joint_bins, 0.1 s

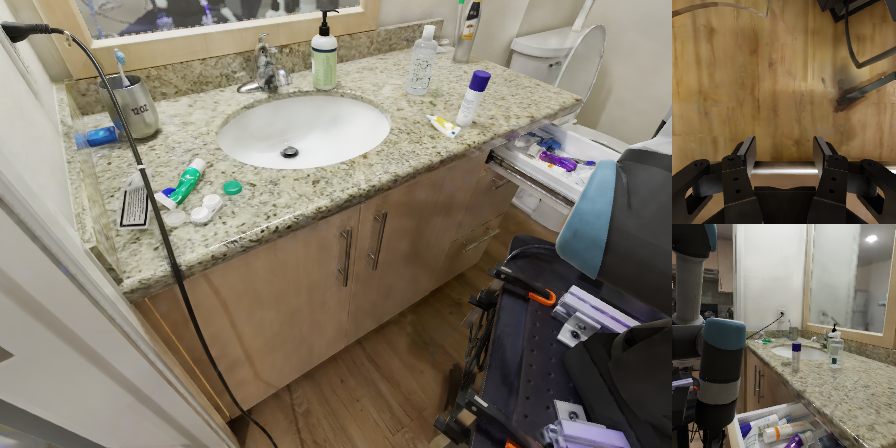R joints -225 -58 114 -145 -97 103, 452 -307 -76, -10 -8 -99, -54 84 -1, 50. Camera -130 425 377, 70 -3 -71, -1 -100 3

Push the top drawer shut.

131 131 125 124 141 132 152
